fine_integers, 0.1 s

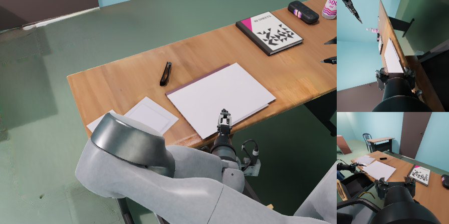R 303 -456 195, 76 29 -58, 37 -93 3, 88. L 409 -116 41, 55 -72 -42, -25 33 -91, 87. Camera 104 418 846, 44 -43 -79, -69 -72 0
30340,-45619,19538,-26166,-5222,-13577,8780,40889,-11623,4089,-7648,22646,-14511,8731

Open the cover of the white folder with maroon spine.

30340,-45619,19538,-26166,-5222,-13577,8780,41685,-11863,4299,-7621,22622,-14526,8759
